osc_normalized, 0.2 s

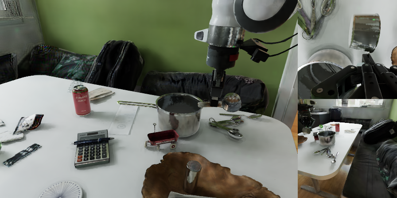R 516 90 164, 3 -1 -100, -52 85 -3, 2. Camera 229 581 424, 70 -58 -42, -64 -77 -1

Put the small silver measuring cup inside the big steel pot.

[0.167, -0.022, 0.029, -0.004, 0.007, 0.005, 0.99]
